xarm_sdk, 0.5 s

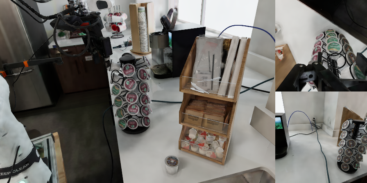R 340 66 356, 10 -1 -100, -28 96 -3, 63. Camera 200 -547 572, 34 80 -48, 89 -44 -9
arm.set_servo_cartesian([340.3, 65.7, 356.3, -178.2, 5.3, -163.8])
arm.set_gripper_position(611)

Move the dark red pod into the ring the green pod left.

arm.set_servo_cartesian([365.9, 25.8, 355.0, -179.8, 8.3, -139.4])
arm.set_gripper_position(608)
